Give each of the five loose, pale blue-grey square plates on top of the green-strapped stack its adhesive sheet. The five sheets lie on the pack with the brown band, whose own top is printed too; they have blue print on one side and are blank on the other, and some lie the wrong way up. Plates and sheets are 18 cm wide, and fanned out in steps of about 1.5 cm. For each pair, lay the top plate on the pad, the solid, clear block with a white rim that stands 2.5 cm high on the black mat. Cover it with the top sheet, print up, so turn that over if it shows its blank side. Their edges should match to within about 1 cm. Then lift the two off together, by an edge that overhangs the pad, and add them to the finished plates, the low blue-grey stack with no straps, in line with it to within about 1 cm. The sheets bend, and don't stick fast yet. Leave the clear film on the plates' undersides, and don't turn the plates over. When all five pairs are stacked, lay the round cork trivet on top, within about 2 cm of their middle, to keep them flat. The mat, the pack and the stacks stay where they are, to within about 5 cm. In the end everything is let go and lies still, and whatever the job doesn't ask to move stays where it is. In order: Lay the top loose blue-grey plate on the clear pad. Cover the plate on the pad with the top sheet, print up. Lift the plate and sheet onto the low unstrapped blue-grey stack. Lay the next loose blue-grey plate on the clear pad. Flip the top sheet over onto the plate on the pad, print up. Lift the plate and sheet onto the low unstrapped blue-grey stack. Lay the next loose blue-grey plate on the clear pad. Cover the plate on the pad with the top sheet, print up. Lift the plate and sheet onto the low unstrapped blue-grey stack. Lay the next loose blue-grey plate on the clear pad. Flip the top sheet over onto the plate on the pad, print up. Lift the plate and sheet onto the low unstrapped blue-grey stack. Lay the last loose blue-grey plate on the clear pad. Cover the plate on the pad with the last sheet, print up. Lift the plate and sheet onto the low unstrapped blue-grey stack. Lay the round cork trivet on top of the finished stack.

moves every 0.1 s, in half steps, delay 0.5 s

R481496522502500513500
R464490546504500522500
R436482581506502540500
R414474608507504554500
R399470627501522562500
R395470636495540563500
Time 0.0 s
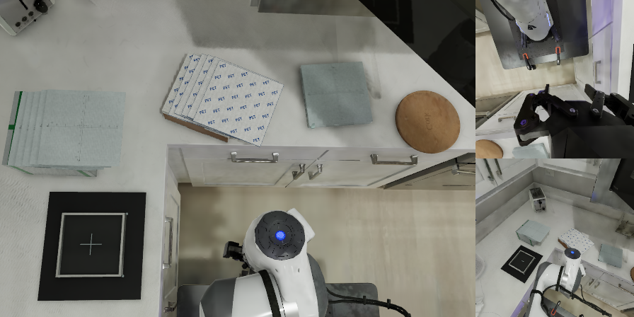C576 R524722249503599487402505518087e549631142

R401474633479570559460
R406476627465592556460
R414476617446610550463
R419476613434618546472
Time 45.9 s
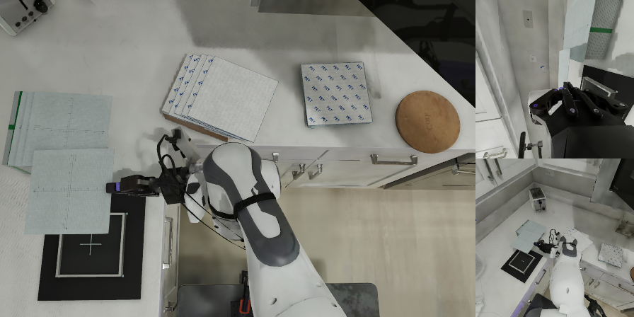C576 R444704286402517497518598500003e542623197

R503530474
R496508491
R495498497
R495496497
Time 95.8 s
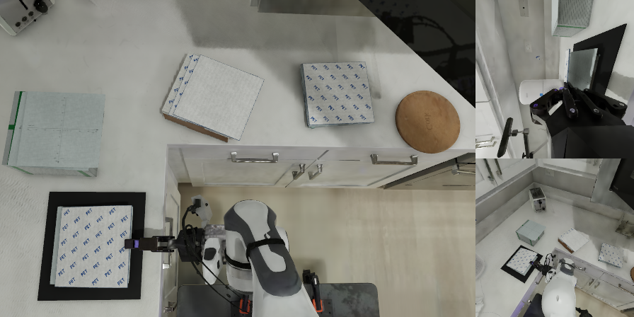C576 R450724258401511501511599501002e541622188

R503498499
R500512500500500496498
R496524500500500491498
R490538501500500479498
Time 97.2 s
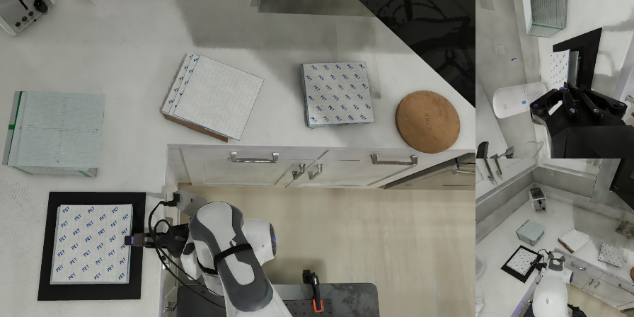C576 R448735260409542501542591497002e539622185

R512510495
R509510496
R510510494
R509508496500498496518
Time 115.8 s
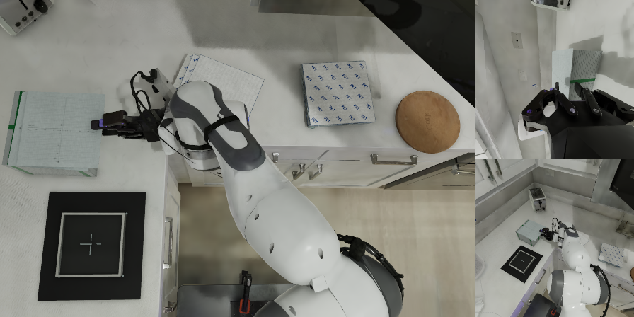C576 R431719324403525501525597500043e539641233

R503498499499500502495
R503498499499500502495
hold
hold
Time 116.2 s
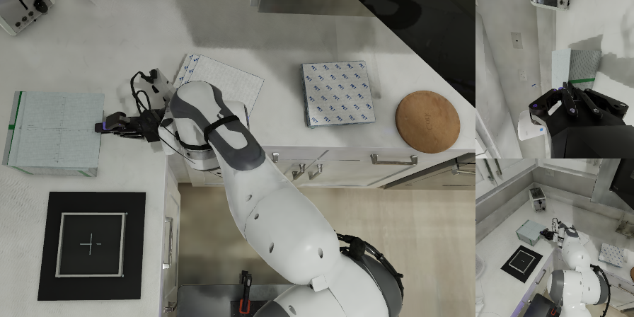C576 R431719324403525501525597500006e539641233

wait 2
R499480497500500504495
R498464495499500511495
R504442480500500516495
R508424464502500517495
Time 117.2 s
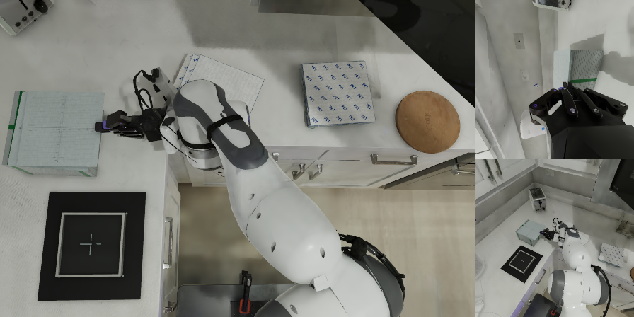C576 R431717324402521500521598498005e540640232

R570486295507502488497
R575496290506504485497
R576526300508504486497
R574550313507506488497
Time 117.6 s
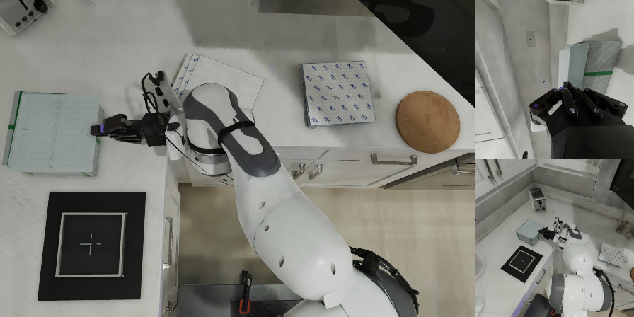C576 R432707317401512499512599497003e542635225

R566582336507504490497
R557604356507504490497
R546604386507504492497
R534594407506502494497
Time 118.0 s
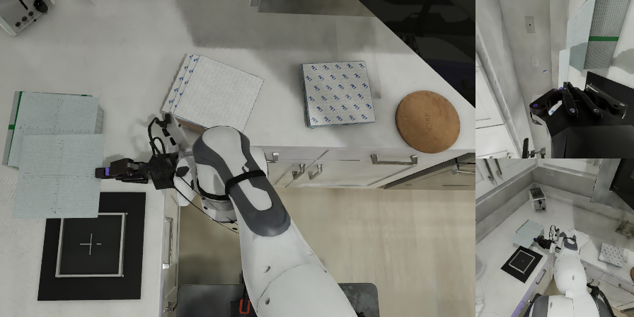C576 R438704291401514498514599497003e542625204

R521558441506502497497
R510528465507500499497
R502508483507500499497
R499500490507500499497
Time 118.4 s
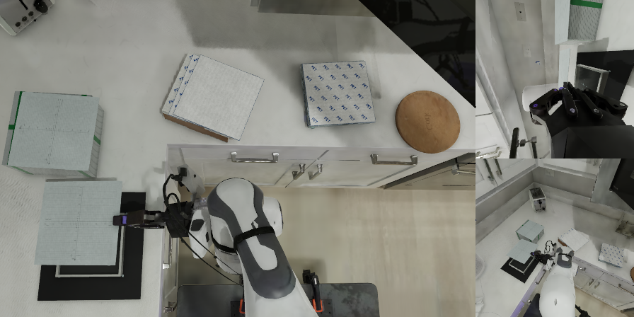C576 R447716268402519499519598497003e541622187

R498498492
R498498492
R499500490
R502500492
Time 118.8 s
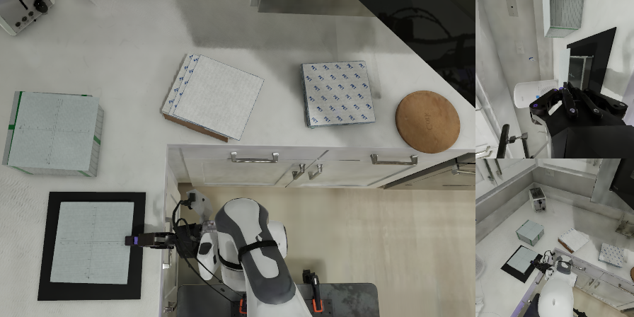C576 R451725260402521500521598497003e540622185

R503500495
hold
hold
hold
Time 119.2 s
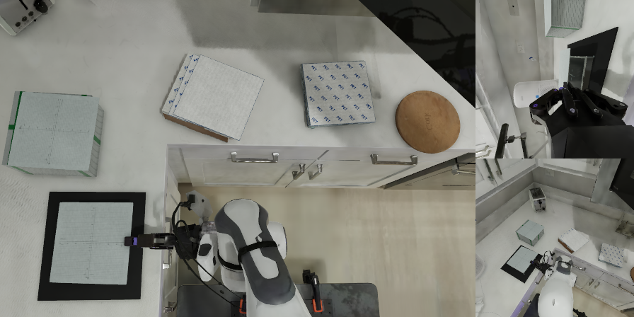C576 R450725260402520500520598498003e540622185

hold
R500504504
R500504504
R494514503496498498497
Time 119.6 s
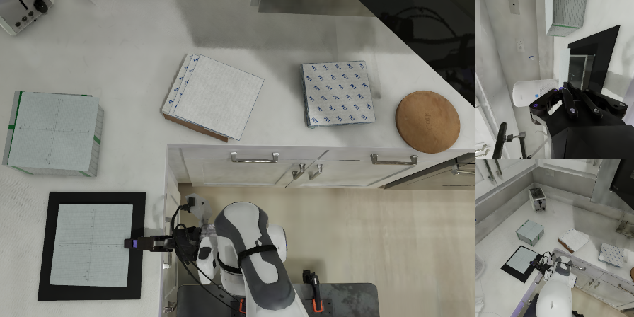C576 R450725258402520501520598500003e540622184

R489524503497498496497
R483540502498496492497
R478552504499496490497
R476552507499494486497
R476550510500494484497
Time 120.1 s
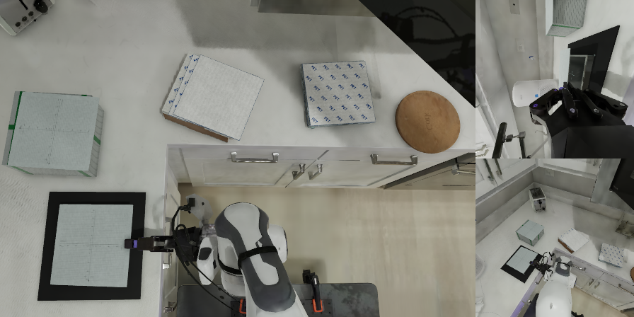C576 R450725258402521501521598500003e540622183

R481546510499496477517
R485550506500496466517
R487550500499494461515
R488540501497494460506
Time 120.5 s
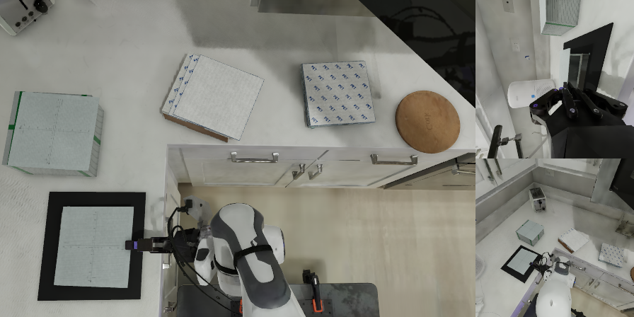C576 R450730258403525500525597500003e540622185

R491524504497496471500
R492510507498498483500
R494502506498498492500
R497500505496498495500
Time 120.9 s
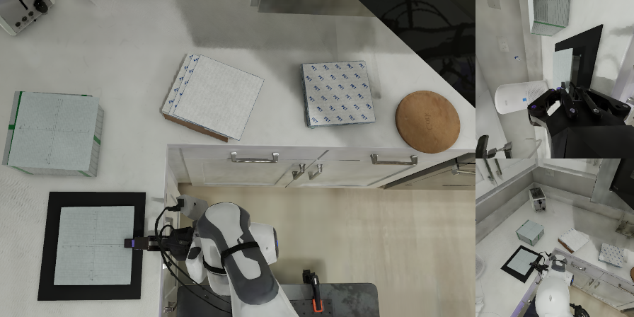C576 R449736259407536501536593501017e539622187

R507500504
R516500504
R532494508
R545490513
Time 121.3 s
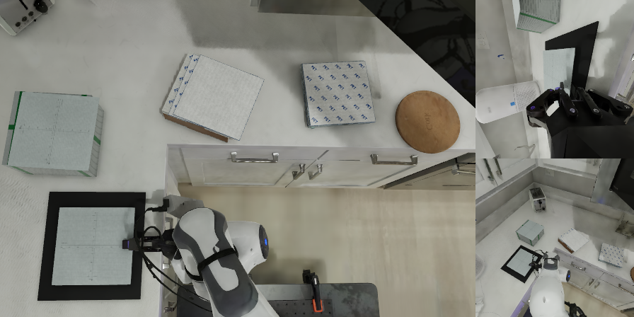C576 R447740258412548500548588502020e538622186

R565476526502500501500
R579460536507500504500
R596446559526492507500
R609440577544484508500
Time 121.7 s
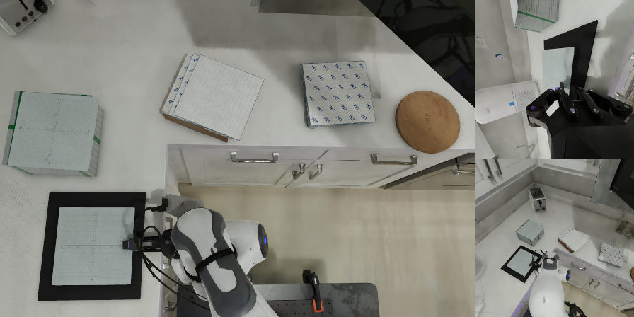C576 R448741258413550499550587501020e538622186

R618442593576470507500
R623446605599458506500
R621450613617450502526
R621454617628444499526
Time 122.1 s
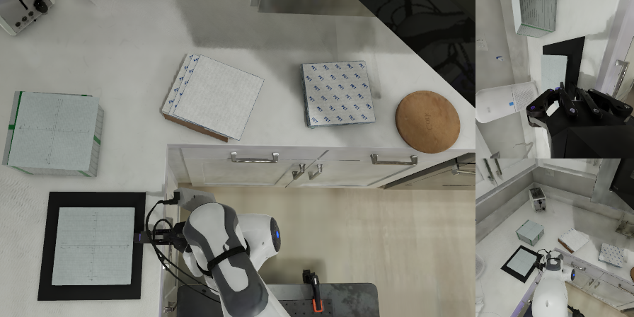C576 R454739262414551500551586503020e539622184

R617460620634442495522
R617466625636442492513
R618470627639442487505
R619472628639444482500
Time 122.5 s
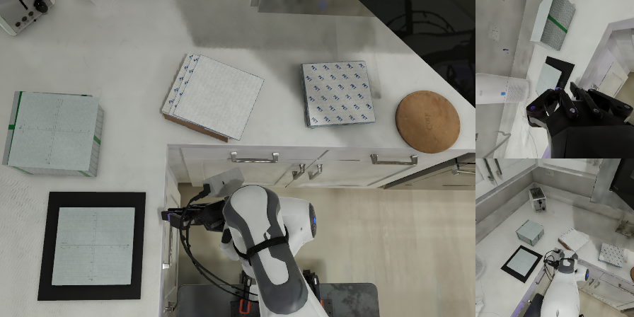C576 R473730278413549509548577542022e542621182

R620478631641444479500
R621482629640446476500
R619502628638448472500
R587514595599460481500
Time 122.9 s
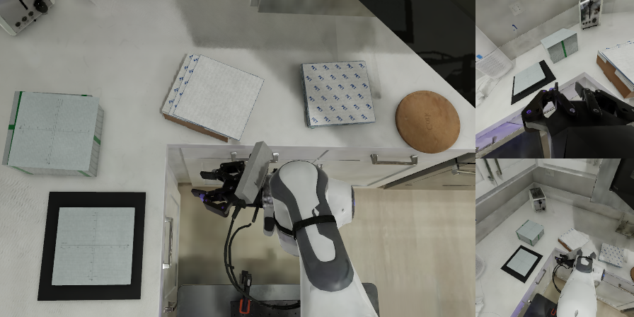C576 R491722294412545518533527590046e546621187

R589532596598462478500
R584550598602462476500
R590564608611460471500
R566566601596468477500
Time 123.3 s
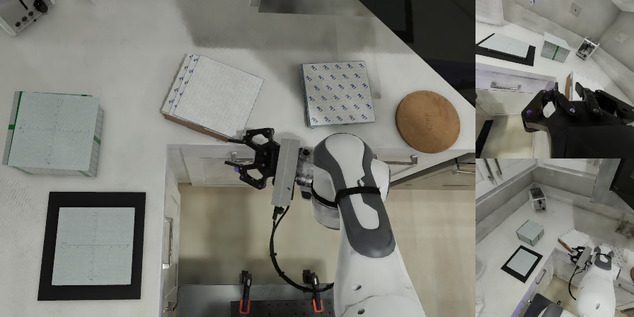C576 R509717313413540528508456590046e551623197

R538564593579474484500
R499550574553482495500
R470534559534488500500
R463520544520492504500
